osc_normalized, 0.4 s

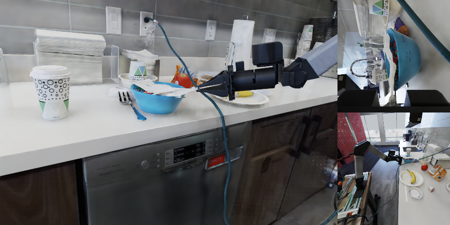R 470 302 94, 86 44 -25, -22 -11 -97, 7. Camera 133 801 234, 63 -70 -35, -72 -69 8

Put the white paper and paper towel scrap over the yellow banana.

[-0.082, 0.017, -0.003, -0.001, -0.009, 0.025, 1.00]
